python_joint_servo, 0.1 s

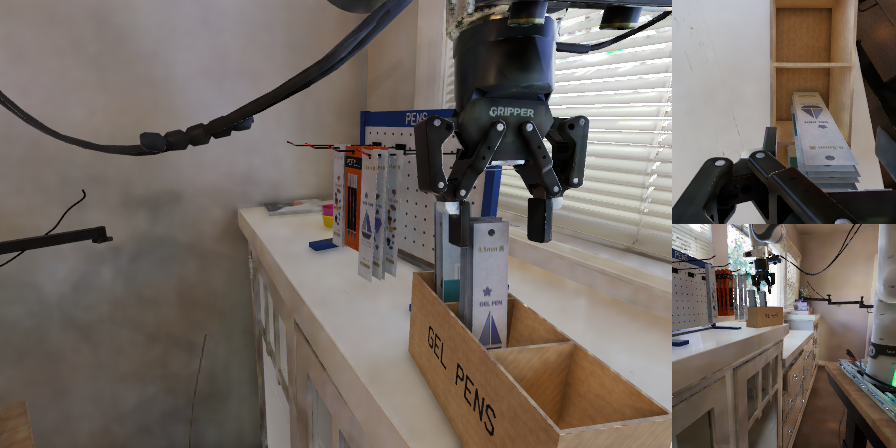R joints -27 2 -5 -106 -10 109 -84, 466 -342 177, -9 -14 -99, -83 56 -1, 70. Camera 163 -463 272, 66 70 -27, 73 -68 0
arm.servo_j([-0.471, 0.037, -0.090, -1.849, -0.183, 1.897, -1.467])
arm.gripper.move(0.070)

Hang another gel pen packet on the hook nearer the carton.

arm.servo_j([-0.471, 0.037, -0.090, -1.849, -0.182, 1.897, -1.467])
arm.gripper.move(0.066)
